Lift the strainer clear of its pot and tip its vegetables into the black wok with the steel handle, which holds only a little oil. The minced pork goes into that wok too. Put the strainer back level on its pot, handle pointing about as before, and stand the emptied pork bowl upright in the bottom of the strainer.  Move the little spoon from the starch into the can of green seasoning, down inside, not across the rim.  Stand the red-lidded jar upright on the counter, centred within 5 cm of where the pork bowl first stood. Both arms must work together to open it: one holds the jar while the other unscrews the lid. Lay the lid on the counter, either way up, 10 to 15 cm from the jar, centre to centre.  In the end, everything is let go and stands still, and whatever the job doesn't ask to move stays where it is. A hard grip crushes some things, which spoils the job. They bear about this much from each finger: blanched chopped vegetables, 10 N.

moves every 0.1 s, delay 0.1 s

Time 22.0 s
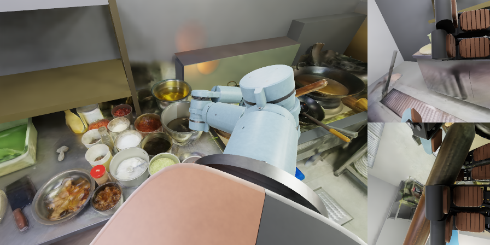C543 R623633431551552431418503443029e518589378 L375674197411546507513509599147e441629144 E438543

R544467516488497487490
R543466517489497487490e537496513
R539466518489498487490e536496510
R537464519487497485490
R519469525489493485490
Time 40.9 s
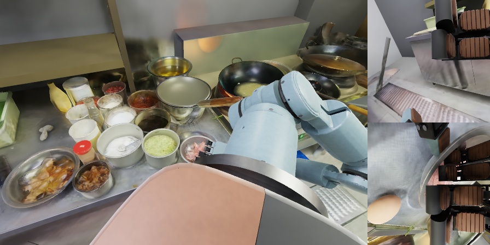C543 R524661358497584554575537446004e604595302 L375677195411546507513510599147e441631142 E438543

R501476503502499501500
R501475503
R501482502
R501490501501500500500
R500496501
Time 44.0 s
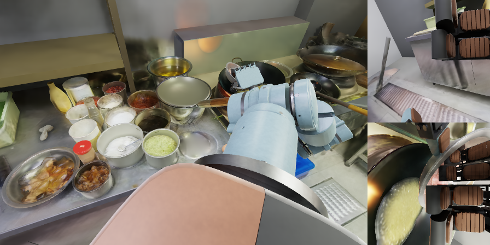C543 R568622459497583556482555418004e593608336 L375677195411546507513510599147e441631142 E438543

R500489503500502531500
R503489501500501531500
R505489501499501530500
R510489501499501528500
R513488500500500527500
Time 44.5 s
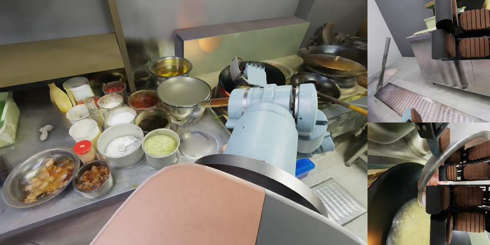C543 R570616461453568556453534418004e585615337 L375677195411546507513510599147e441631142 E438543

R516489501499500526500
R516489501499500526500
R515489500499500525500e489508496
R514490500499500523500
R511493500500501515500
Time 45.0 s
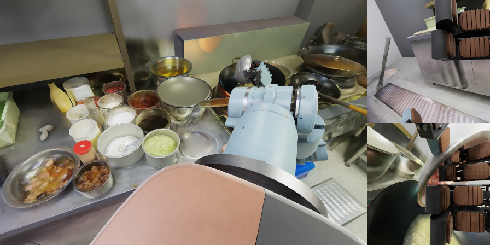C543 R579609461425538554443504418004e581618335 L375677195411546507513510599147e441631142 E438543

R506496500500500509500
R502498500500500505499
hold
hold
hold
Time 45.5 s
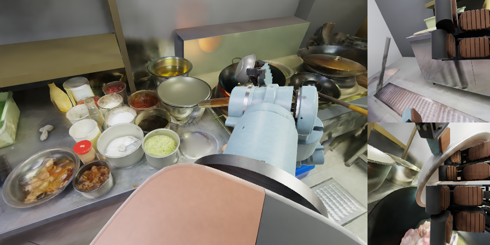C543 R581608462421528554443497418004e579619334 L375677195411546507513510599147e441631142 E438543

hold
R496496494499499495499
R492491489497499490500
R484480478494499482499
R476470468493498474500
R477461463496495472500
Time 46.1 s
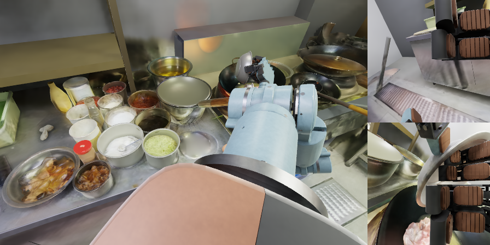C543 R575601455429550551444505417004e582618326 L375677195411546507513510599147e441631142 E438543

R480458463497494471500
R480458465498493469500
R479458467499492469500
R468476476497497472500
R457492484496502476500
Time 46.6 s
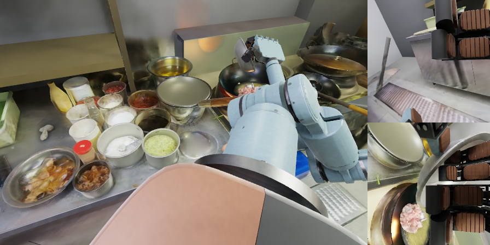C543 R563580436464584541463527411004e594608316 L375677195412546507513510599147e441631142 E438543

R448501492496504480500
R441510497496506481500
R437510498496506482500e424534547
R437511498496506482500e416524540
R436510499496506482499
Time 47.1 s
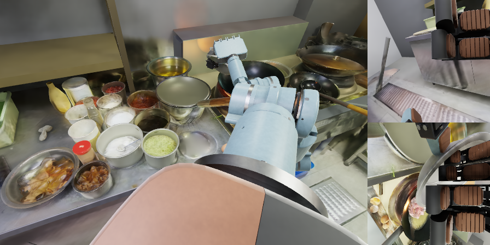C543 R533586432508595532467532411004e566624333 L376677195412546507513510599147e441631142 E438543

R436512498495506482499
R438515499495506482499
R440518500495506482499e421492482
R449528505495500489500e451494479
R458540510494495497500
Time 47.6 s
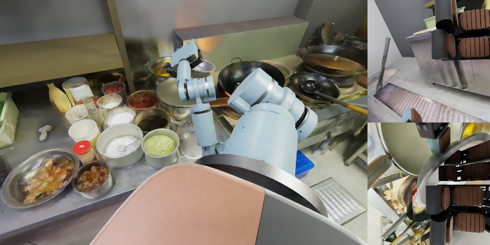C543 R501595433544587521469537412004e526625336 L376677194411546507512510599147e441631142 E438543

R474546513494495499500
R482549513495495500499
R491549508497497499499
R498547502
R500534500e495501479
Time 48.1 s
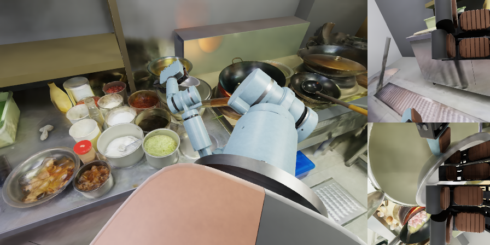C543 R490620438543588518476530408004e525626331 L376677195412546507513510599147e441631142 E438543

R500521499e491499484
R499513499
R500508500
R500504500
hold
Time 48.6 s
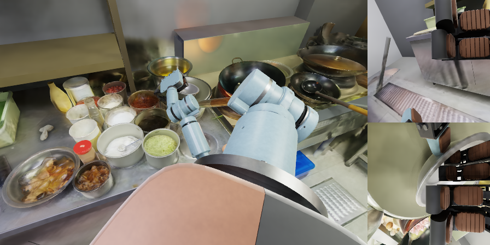C543 R489629438544588518476530408004e524626325 L376677195412546507513510599147e441631142 E438543

hold
hold
R501500500500500500528 L498498502499503503500
R500500500500500500528 L496496504498506506500
R499495498500500500523 L491492510495512511500
R497490496500500500509 L486489515492517517500
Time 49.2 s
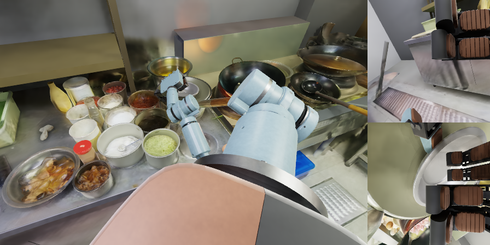C543 R490629438545588517476530408027e524626325 L374676196409540512519513597147e439630141 E438543

R497483495 L482485516490521522500
R497478495 L482482516489524524500
R497469493502499501500 L481481514488525524500
R497461491504498502500 L481481511488525524500
R508465486513492503512 L481481507487525524500
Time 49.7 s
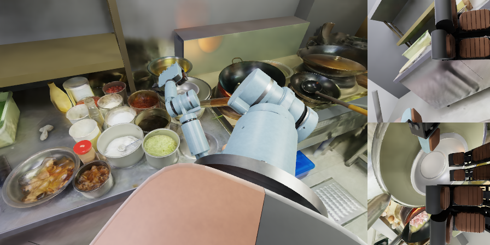C543 R489617435544588519477531408033e525626324 L365668204413506549546546576147e426625140 E438543

R519471482521487503512e561515476 L480481505486525524500
R525482471521486502512e565508456 L485486502490517517470
R526489463521485502509 L490491499494509509470
R526488461519485498509 L493494499495508508469
R526485462517485495506 L493493500495508508472
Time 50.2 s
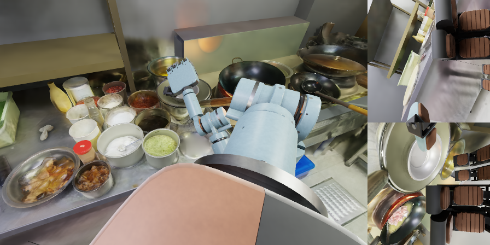C543 R498602420527574561497564423051e550628307 L358661206435494576548574547102e415618137 E438543

R525477464517484493506 L493493499494509508470
R525473466516484491500 L492493499494509508475
R524470466517483491505 L486486495488515514500
R524470466517483491500 L480480491483522521500
R523470471517484490506e545476503 L476476488481523522500
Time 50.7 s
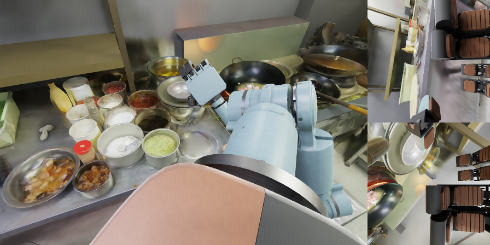C543 R511587400509547588527584453059e574617294 L352655204457496590538590522057e408612136 E438543

R521469475517484491505e544477513 L474475484479521521500
R514469491516486487506 L472471479477520520500
R509469507517489483505 L472469476476520520500
R502466522518490482507 L471465472475518519500
R498465534518491480506 L471462468473516519500
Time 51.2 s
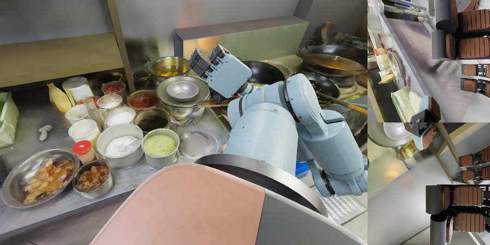C543 R519569395491516598556582492068e596606309 L338641193494530595499595470057e397598133 E438543

R496469531517492482507 L471456464472514519500
R496473528515493485505 L472453461471512518500
R497481519509495490500 L477455465474509514500
R498488511505497494500 L482459468478506512500
R499495505503499497500 L488472478486503509500
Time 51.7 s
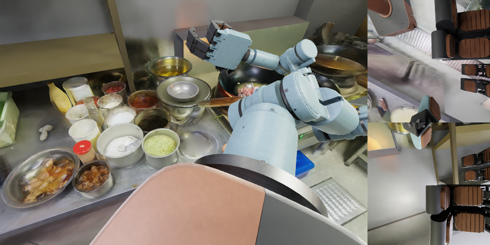C543 R518555409480495598575563518075e605592339 L325618173499574567462562431058e391584128 E438543

L494484488492501505500
L497493495496501502500
hold
hold
hold
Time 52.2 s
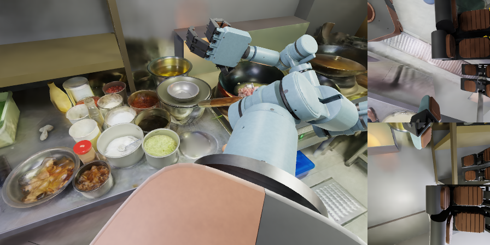C543 R518554410480494598576562520075e605590341 L322612168496581558457551426058e391580127 E438543

B500495494
B500490488
B499486484
B499483481
B499482480
B499482480
B499481479
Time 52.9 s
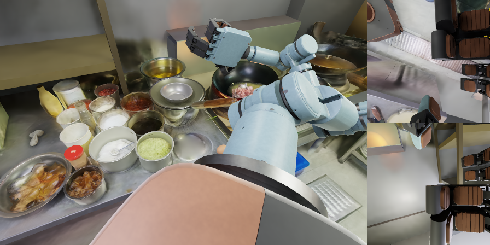C543 R520550411482494598577562518075e606586341 L320608174497581558455551426058e387576130 E438543

B499481479
B499481479
B499482479
B499482480
B499482480
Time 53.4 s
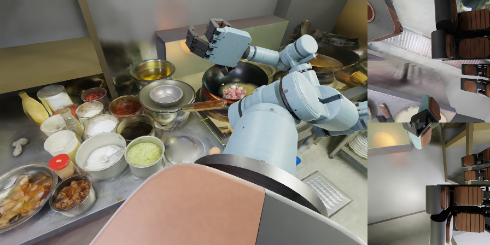C544 R519555413480494598576562519075e605591345 L322612173496581558456551426058e391581131 E438543

B499482479
B499482479
B499482479
B499482479
B499482480
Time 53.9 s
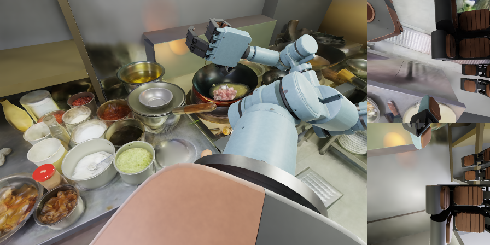C544 R518554412480494598576562519075e605590343 L321611172496581558456551426058e389580130 E438543

B499482480
B499482480
B499481479
B499481479
B499481479
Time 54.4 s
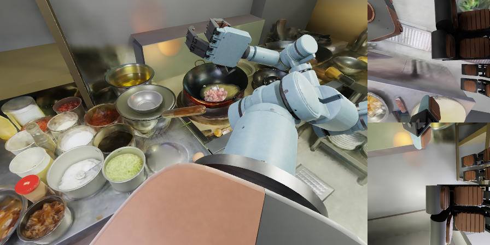C543 R519551413481494598576562519075e605586344 L320608175496581558456551426058e388576132 E438543

B499482479
B499482480
B499482480
B499482479
B499482479
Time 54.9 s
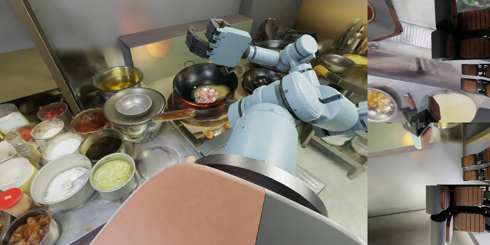C543 R520553413481494598576562519075e606589344 L321611174496581558456551426058e389579131 E438543

B499482479
B500482479
B500482479
B500482480
B499482480
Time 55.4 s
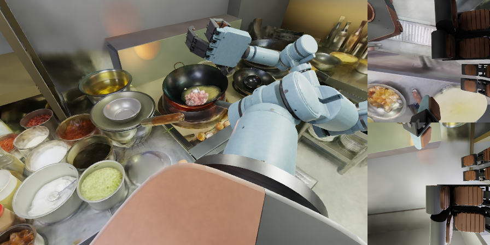C543 R519550412481494598576562518075e604586342 L319607174496581558455551426058e387576131 E438543

B499482480
B499482479
B499482479
B499482479
B499482479
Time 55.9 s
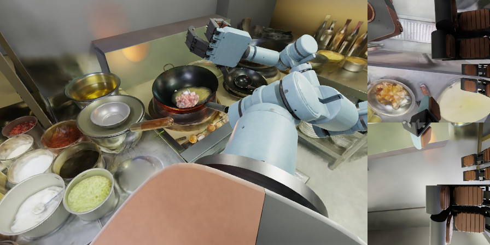C543 R519553412481494598576562519075e605588342 L321610172496581558456551426058e389578129 E438543

B499482479
B499482480
B499482480
B499482480
B500482479
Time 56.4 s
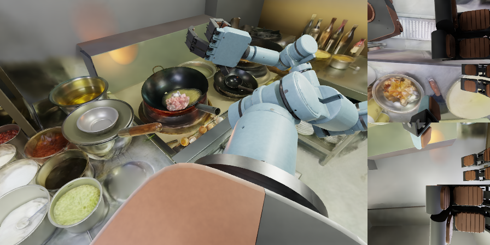C544 R518559411480494598576562520075e605595343 L323616169495581558457551425058e392585127 E438543

B500482479
B500482479
B499481479
B499481479
B499482480
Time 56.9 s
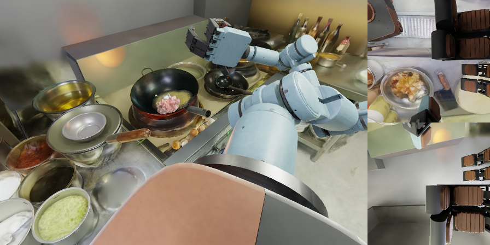C543 R521554411482494598576562518075e606589341 L320611174497581558455551426058e388579130 E438543

B499482480
B499482480
B499482479
B499482479
B500482479
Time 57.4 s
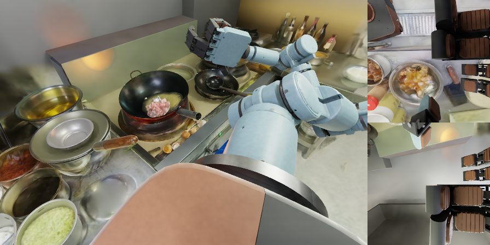C543 R520554411481494598576562518075e606590341 L320611172496581558455551426058e388580129 E438543

B500482479
B500482480
B499482480
B499482479
B499482479
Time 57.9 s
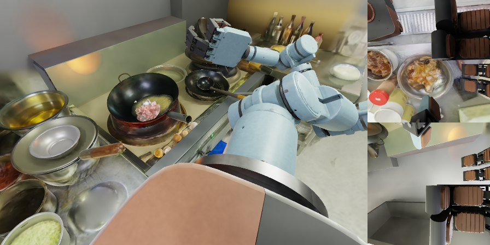C542 R521553413482494598577562518075e606589343 L320610175497581558455551426058e388579132 E438543

B499482479
B499482479
B499482479
B500482480
B500482480
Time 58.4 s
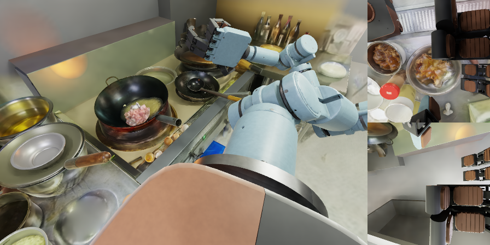C543 R521554412481494598576562519075e607589343 L322611174496581558455551426058e390580131 E438543

B500482480
B499482479
B499482479
B499482479
B499482479
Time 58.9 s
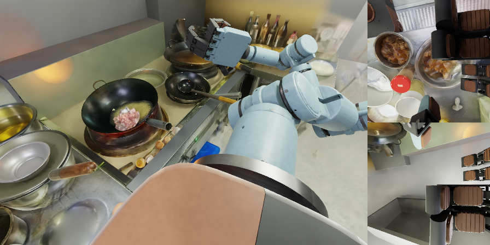C543 R517552414481494598576562519075e604587345 L320609174496581558456551426058e388578131 E438543

B499482479
B499482480
B499482480
B499482480
B499487485
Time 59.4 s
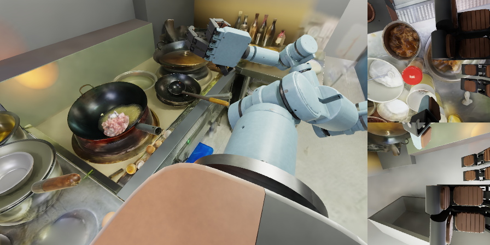C544 R520553412481494598576562519075e606589342 L321610173496581558455551426058e389579129 E438543

B499492491
hold
hold
hold
hold
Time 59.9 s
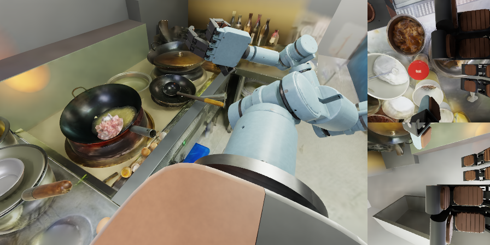C544 R516550413480494598576562519075e603586345 L320608172496581558456551426058e388576130 E442543

hold
E900515
E900515
E852505
E782500
E710500
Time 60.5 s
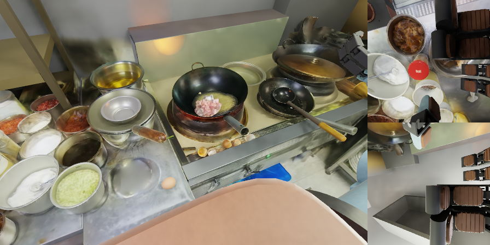C546 R620550367545494589572562468075e646585259 L317607299532581548420551469058e345575224 E480546

E638500
E567500
E516500
hold
hold
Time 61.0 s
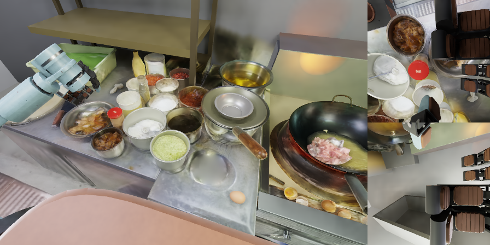C546 R675554250593494537533562428075e623590152 L403611400556581515419551530058e373580325 E518546

L505501498500504501500
L510502497501509502500
L520505495503519504493
L529507492505527506493
L532508490505529506492
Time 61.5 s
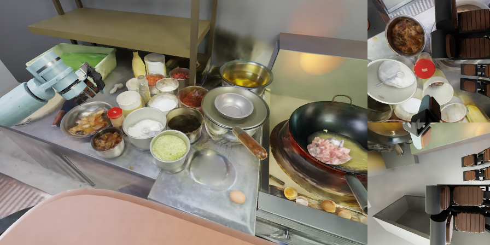C546 R675554250593494537533562428075e623590152 L411611399555583506426545550054e369579323 E518546

L533509490505531507495
L532511490505531507493
L531513490505530507494
L534518490505529507500
L539523489504529506500
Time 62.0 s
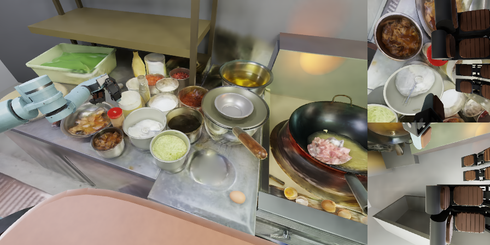C546 R675554250593494537533562428075e623590152 L431616394541590486465530589039e358579315 E518546

L542531488504528506500
L544538489505527506500
L544539488504526505500
L542537488503524505500
L530526492502517504500
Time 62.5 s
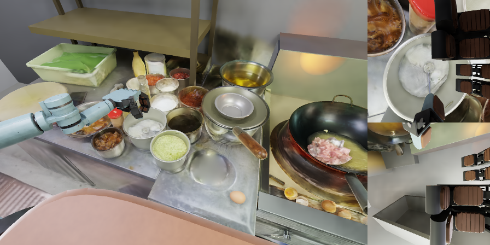C546 R675554250593494537533562428075e623590152 L455634388519596478513520597039e361586314 E518546

L519516496501510502500
L508507499501505501500
L502501499
hold
hold
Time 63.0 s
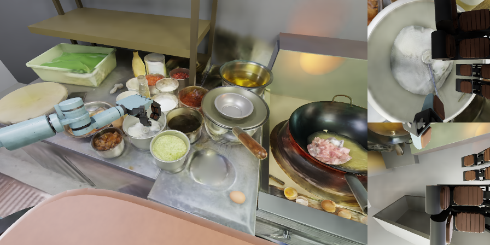C546 R675554250593494537533562428075e623590152 L462640386513596477526519595039e366589316 E518546

hold
L500502500
L500503500
L500502500
L500503501
L500503501
L500503500
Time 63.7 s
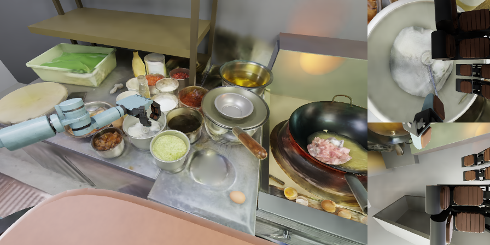C546 R675554250593494537533562428075e623590152 L462641386512597478526519595039e366589316 E518546

L500503500
L500503500
L500503500
L500503500
L500503500
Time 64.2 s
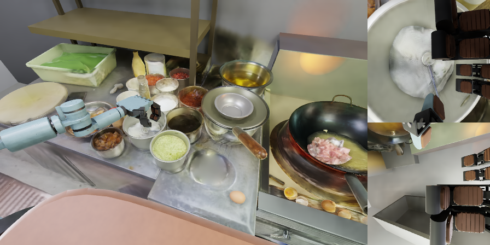C546 R675554250593494537533562428075e623590152 L462642387512597478526518595039e367590316 E518546

L500503500
L500503500
L500502500
L500502500
L500503500
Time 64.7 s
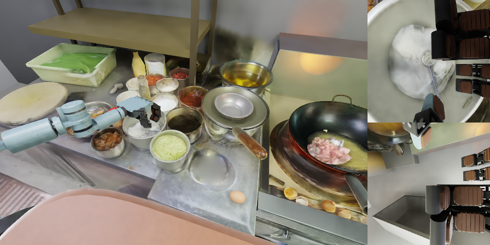C546 R675554250593494537533562428075e623590152 L462643387512597478526518595039e367591315 E518546

L500503500
L500503500
L500503500
L500503500
L500503500
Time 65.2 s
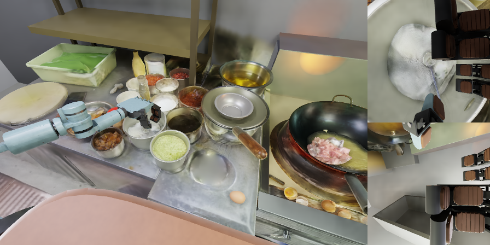C546 R675554250593494537533562428075e623590152 L462645387512597478526518595039e367592315 E518546

L500503500
L500503500
L500503500
L500503500
L500503500
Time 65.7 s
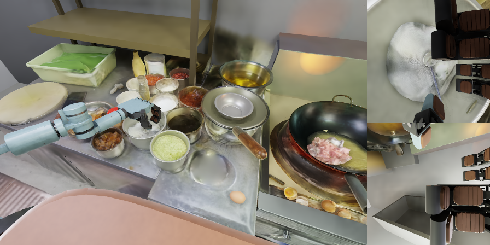C546 R675554250593494537533562428075e623590152 L462646387512597478526518595039e368593315 E518546

L500503500
L500503500
L500503500
L500503500
L500503500
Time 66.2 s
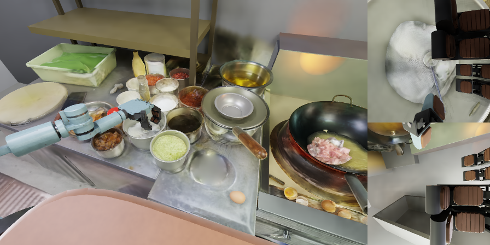C546 R675554250593494537533562428075e623590152 L462647387512597478526518595039e368594314 E518546

L500503500
L500503500
L500503500
L500503500
L500503500
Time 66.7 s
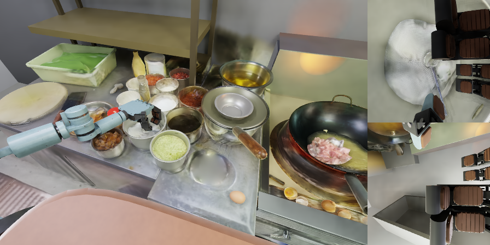C546 R675554250593494537533562428075e623590152 L462648387512597478526518595039e368595314 E518546

L500503500
L500503500
L500503500
L500503500
L500503500
